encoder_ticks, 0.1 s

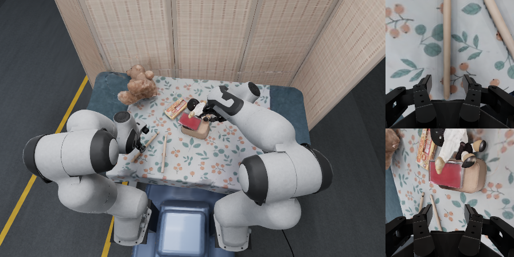R joints 21 -12 -12 -148 41 140 -52, 448 -109 233, 11 49 -87, -24 -83 -50, 50. L joints -10 -6 15 -170 6 163 -13, 324 270 78, 0 1 -100, -54 -84 -1, 50. Camera -153 -41 1196, 48 1 -88, 4 -100 1
2287,1908,1908,366,2516,3641,1457,50,1939,1974,2217,119,2122,3903,1897,50

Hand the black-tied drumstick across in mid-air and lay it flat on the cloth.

2297,1932,1908,378,2540,3661,1437,50,1937,1962,2220,110,2124,3903,1897,50
